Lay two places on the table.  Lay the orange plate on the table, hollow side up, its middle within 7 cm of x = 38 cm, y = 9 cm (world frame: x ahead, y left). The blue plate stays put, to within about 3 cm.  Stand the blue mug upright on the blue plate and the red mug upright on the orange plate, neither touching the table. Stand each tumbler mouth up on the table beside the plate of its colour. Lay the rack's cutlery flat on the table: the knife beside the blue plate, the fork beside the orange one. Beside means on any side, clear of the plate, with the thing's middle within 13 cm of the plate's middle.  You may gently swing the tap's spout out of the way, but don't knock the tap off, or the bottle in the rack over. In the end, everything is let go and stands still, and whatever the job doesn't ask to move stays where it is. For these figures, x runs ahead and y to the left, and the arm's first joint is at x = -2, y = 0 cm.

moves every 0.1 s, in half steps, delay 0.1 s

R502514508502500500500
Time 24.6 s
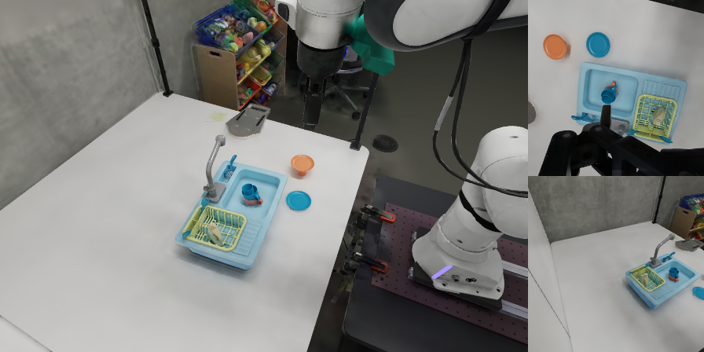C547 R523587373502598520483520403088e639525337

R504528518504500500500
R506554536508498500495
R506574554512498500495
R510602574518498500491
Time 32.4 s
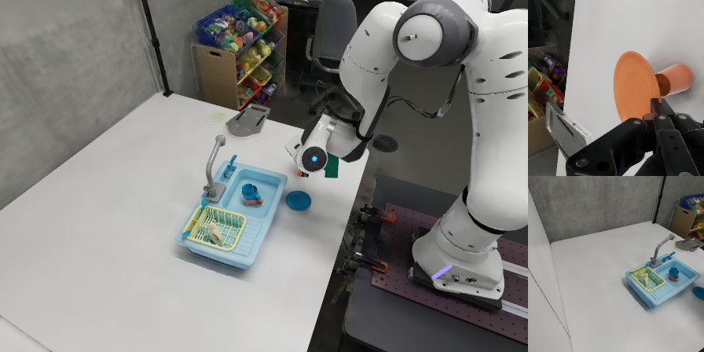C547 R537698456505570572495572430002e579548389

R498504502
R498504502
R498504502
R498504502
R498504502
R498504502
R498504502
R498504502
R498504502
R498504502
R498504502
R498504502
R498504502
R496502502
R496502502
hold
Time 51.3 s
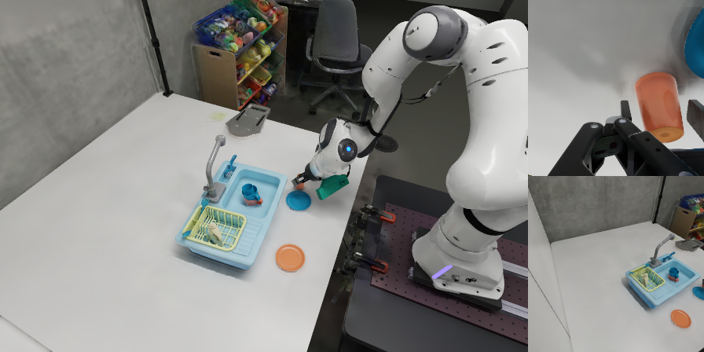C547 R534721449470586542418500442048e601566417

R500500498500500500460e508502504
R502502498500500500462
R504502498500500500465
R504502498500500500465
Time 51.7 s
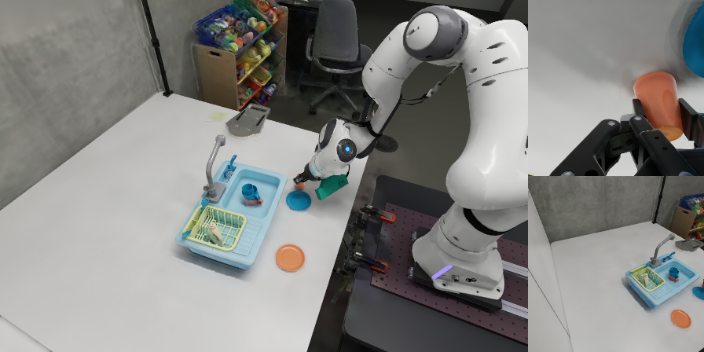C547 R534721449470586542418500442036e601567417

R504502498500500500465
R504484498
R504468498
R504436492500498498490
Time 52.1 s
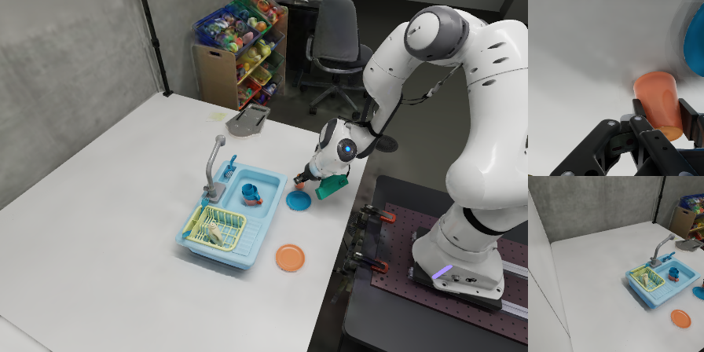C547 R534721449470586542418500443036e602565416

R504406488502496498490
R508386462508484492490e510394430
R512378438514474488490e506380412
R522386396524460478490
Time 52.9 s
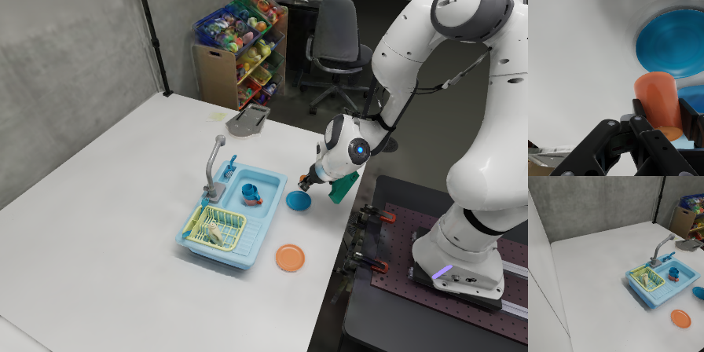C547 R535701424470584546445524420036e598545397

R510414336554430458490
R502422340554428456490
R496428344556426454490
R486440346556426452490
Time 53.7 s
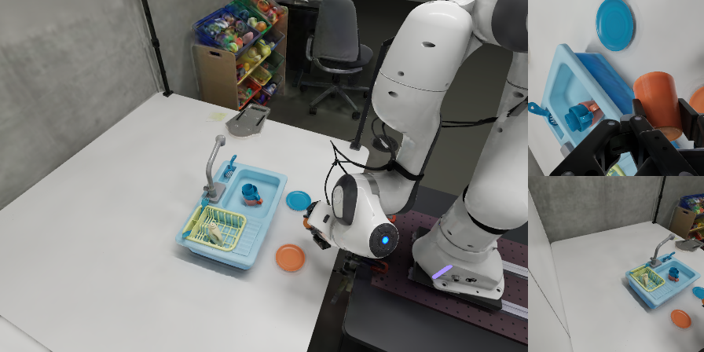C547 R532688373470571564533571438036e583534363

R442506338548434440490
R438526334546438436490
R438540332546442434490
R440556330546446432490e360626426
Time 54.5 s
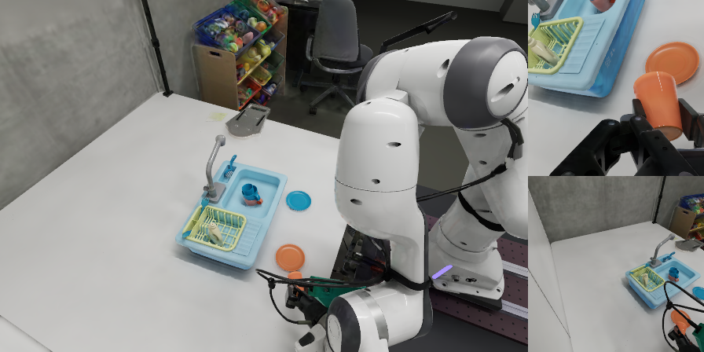C547 R519694324467556576592535514036e555558341

R450598370540468446490
R456598398532478458490
R460594420526484468490
R466588446518492482490
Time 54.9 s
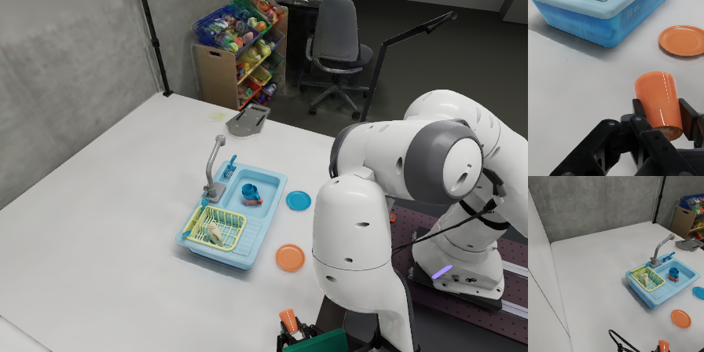C547 R515708307468551580594505534036e547577327

R470584462512496492490
R470566474506498500490
R470550480504498506490e504550458
R468534482502498510490e508532464
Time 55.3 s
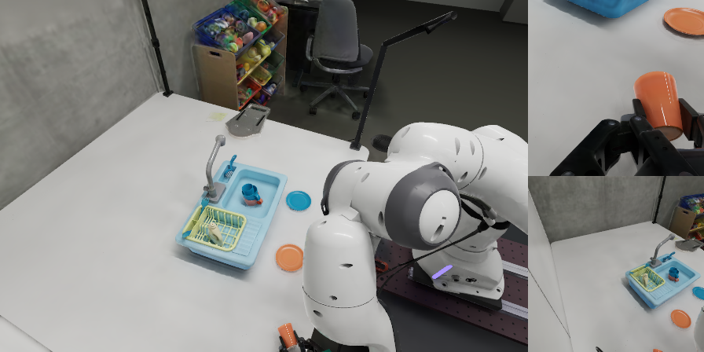C547 R516719305472550582594495535036e545589321

R466524480500496512490
R468514478498496512490
R470508478498496512490
R470502480498496512490
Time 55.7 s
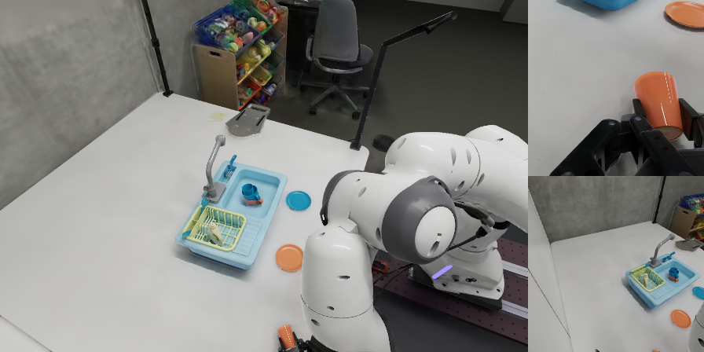C547 R515722305473549583594495534036e545593319

R470500480498496512490
R470500480498496512490
R470500480498496512490
R476500482496496510490
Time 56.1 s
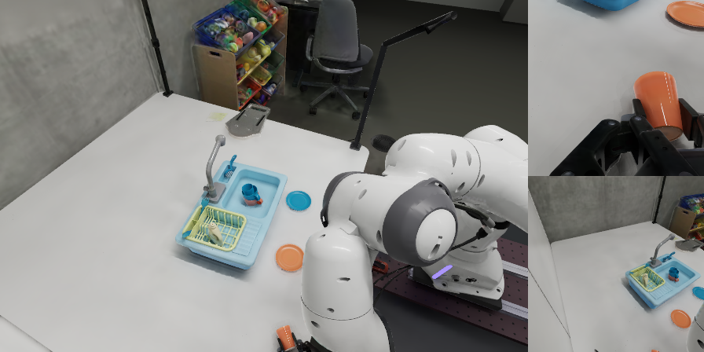C547 R513722304471548583594496535036e546593318

R484502486496496508490
R492502494496498506527
R496502500498500504527
R498500504498500502527
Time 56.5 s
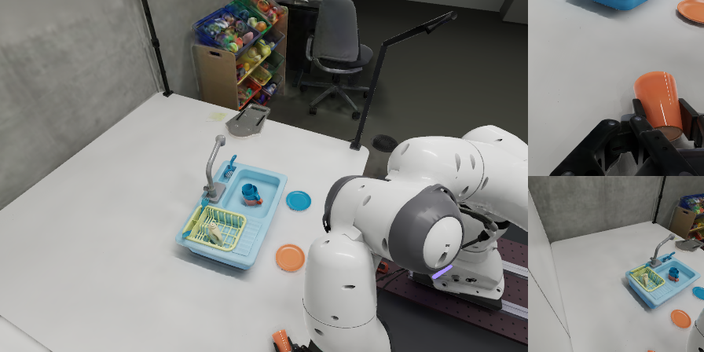C547 R511722302468548582593500536043e546593317

R500500504500500500519
R502498502500500500510
hold
hold
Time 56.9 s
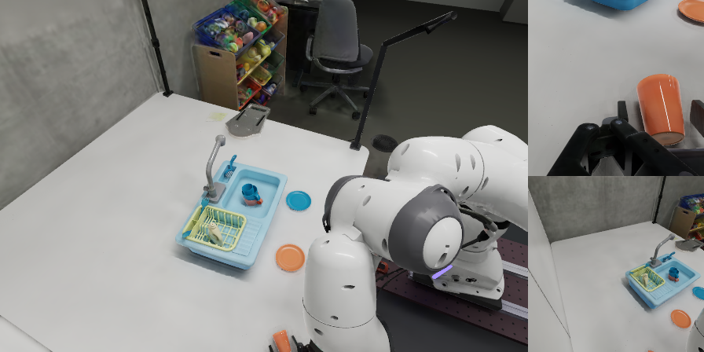C547 R511722303468548582593500536062e546593317

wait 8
R502496500492500496500
R502492500486500494500
R500486502472500490509
R498480506462502486509
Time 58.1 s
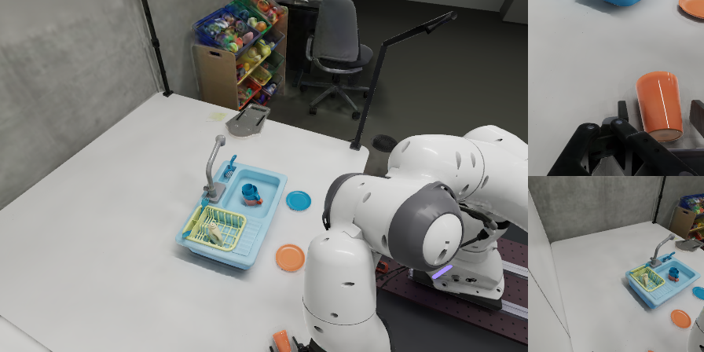C547 R512723302469553579593500536064e546590321

R498476512450500480516
R498472514440500476508
R500474516426496470507
R504474516418496468500
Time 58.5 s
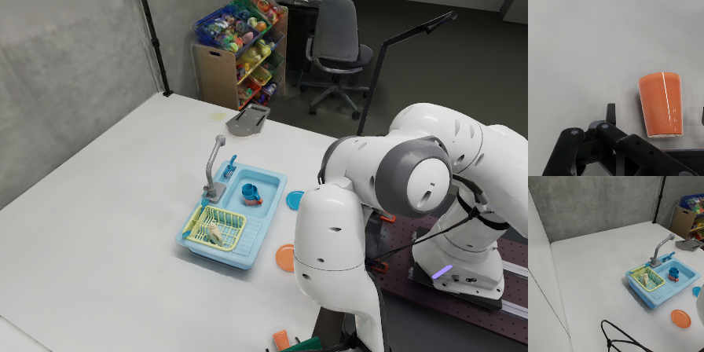C547 R511721301478577560594501534080e545580338

R506480516406496464500
R508484512400496462500
R508490506396496462500e552516722
R508496500394496462500e560566716
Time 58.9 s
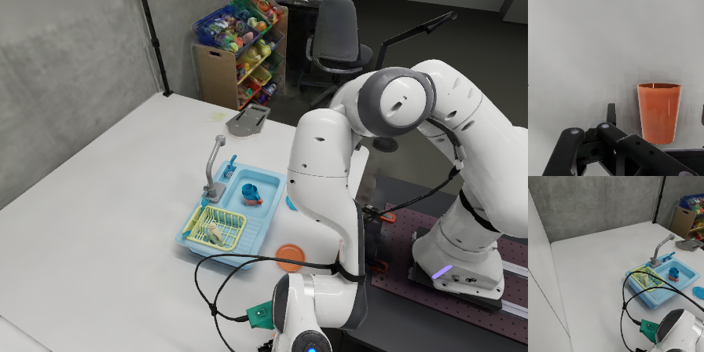C547 R511719304495599515594500534080e550574369

R506506488404498466500
R500516474412498470500
R496524462426498476500
R490526456438498482500
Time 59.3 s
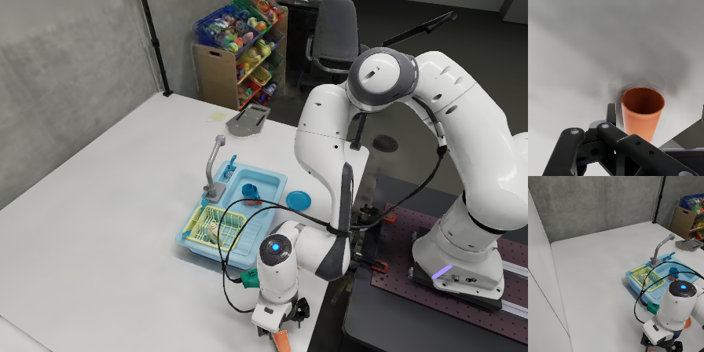C547 R514720307513596474594497535080e558583394

R480522458452500490495
R476520462464500494495
R476514470476500496500
R478508478486498498500
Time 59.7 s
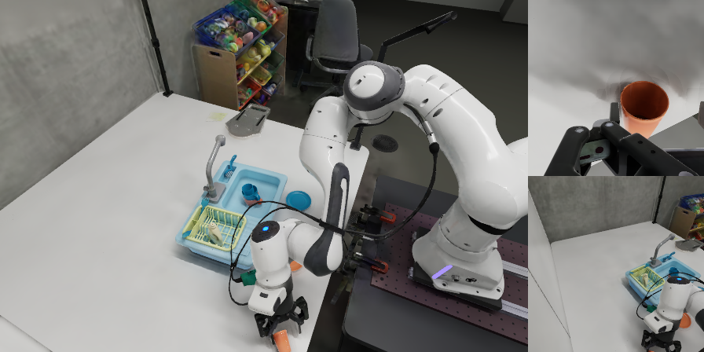C547 R515723304517588457594499534075e563595403

R480504486490498500500
R482502492494498500500
R482504496
R484504498
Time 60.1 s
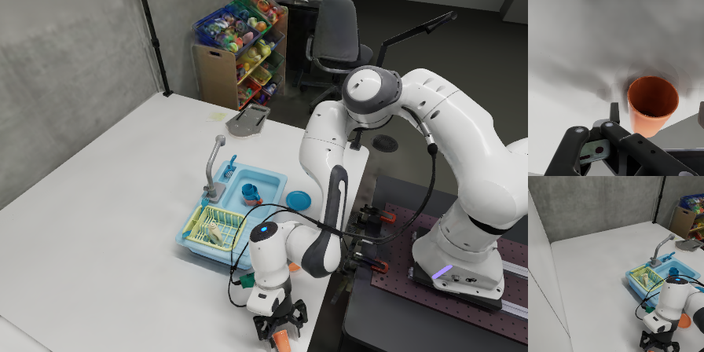C547 R514723302517587455594500534075e563598404

R486506498
R492506498
R498504498
hold
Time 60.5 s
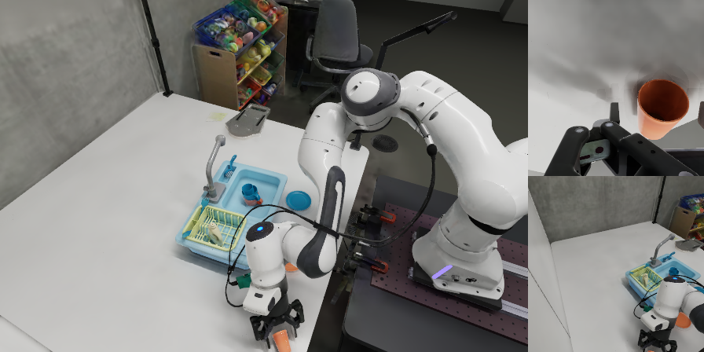C547 R512723302517587453594500535075e563600404

hold
hold
hold
hold
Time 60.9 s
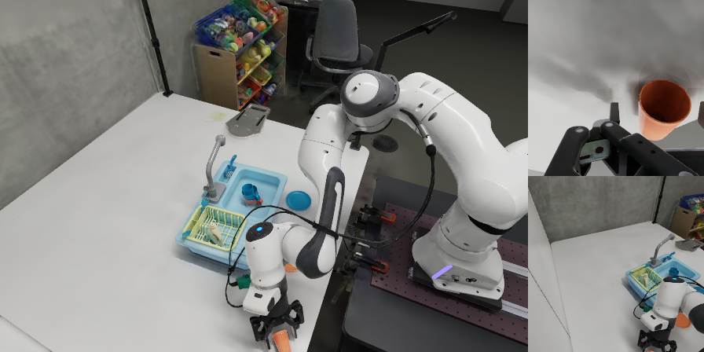C547 R512724302518586453594500535075e563601404

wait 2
R502498502502500500460
R502498502502500500460
R502498502502500500460
R502498502502500500460
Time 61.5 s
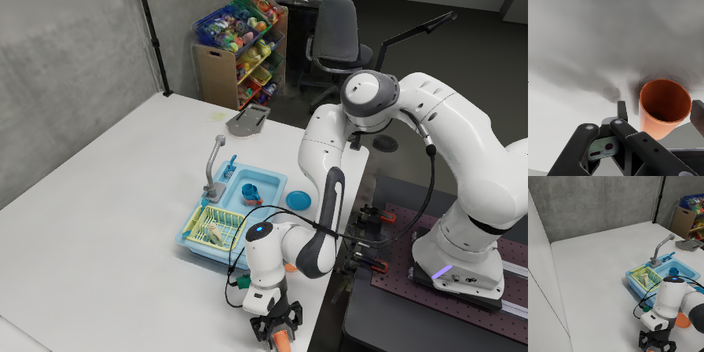C547 R512724302518586453594500535054e563601404

R502498502502500500460
R502498502502500500460
R502498502502500500462
R502498502502500500462
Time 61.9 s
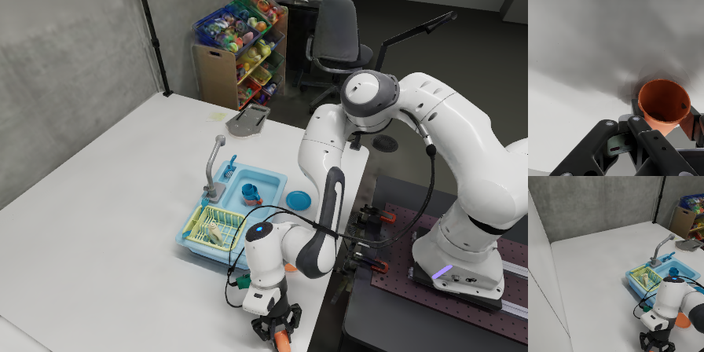C547 R512723302518586453594500535039e563601404

R502496502506500500462
R502492502512500502490
R500486502524502504490
R498480504536504506490
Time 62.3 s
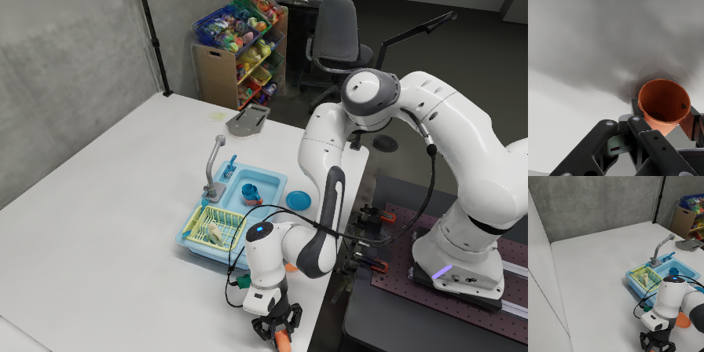C547 R512723302517588456594499534039e562597402

R498472506552506508490
R496464510564506510490
R498464528572506514490
R498464546576506516490
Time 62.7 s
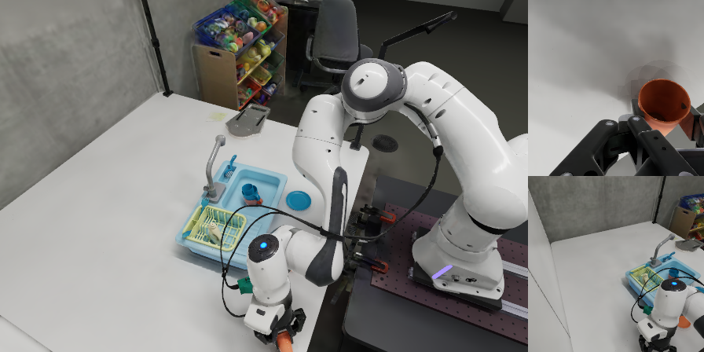C547 R513719301515597479595492531039e556584391

R508470586582508520490
R514476618588510524490
R524480652598512530490e502394352
R530478668608514534490e498422344
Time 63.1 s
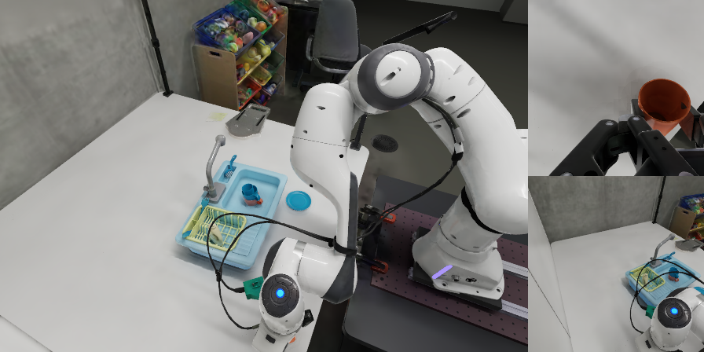C547 R517715314507597523597488522039e552569371

R528476660606512536490
R524476642598508536490
R516492610578504532490
R512512590562502526490
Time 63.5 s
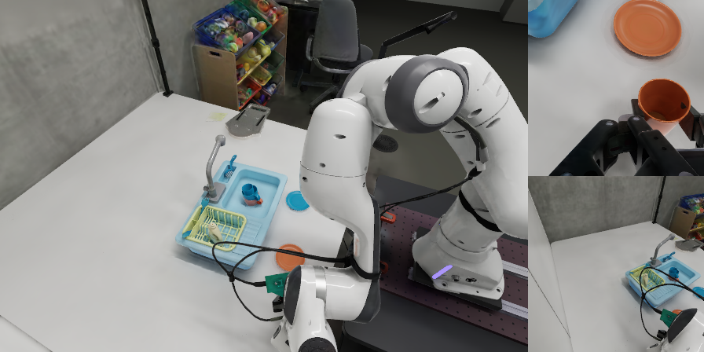C547 R523711337496571570599494512039e551563352

R504536556536502516490
R500558530518502508490
R494562512506502504490
R492558506
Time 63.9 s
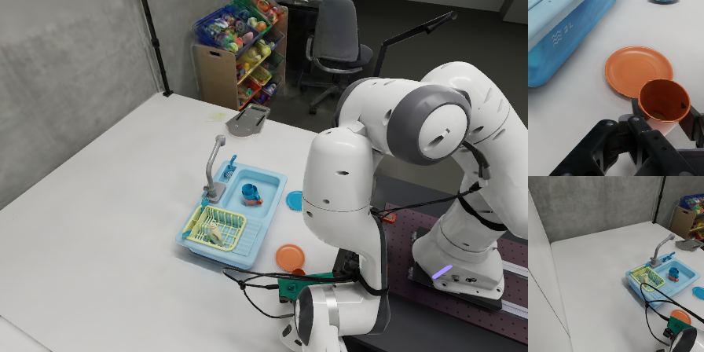C547 R524713344491559580599500511039e549567344

R492548502
R492538500
R494530498
R494528496
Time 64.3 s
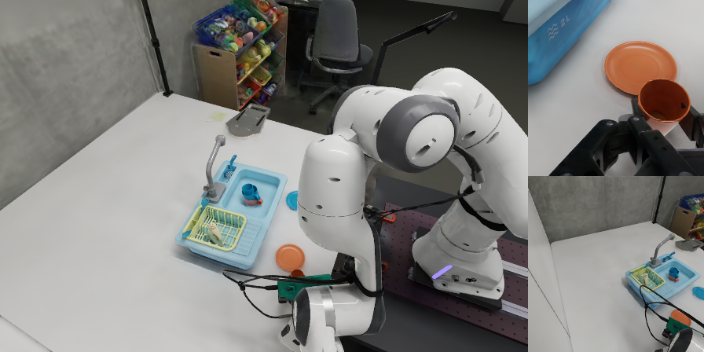C547 R524715345491559580599500511039e547570344

R494526498
R496524498
R498520498
R500512500
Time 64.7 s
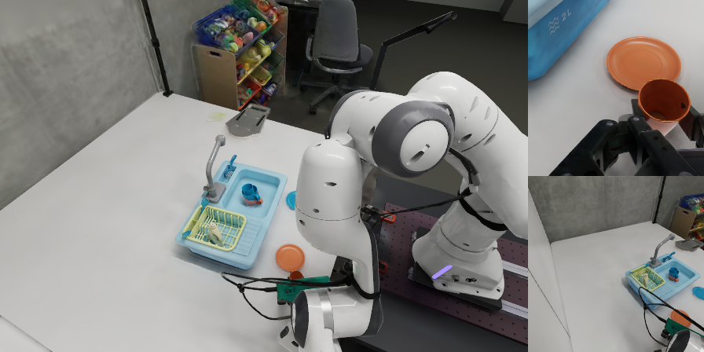C547 R523718345491559581599500511039e546572344

R500504500500500500528
R498498500500500500528
R500496500500500500528
R500498500500500500521
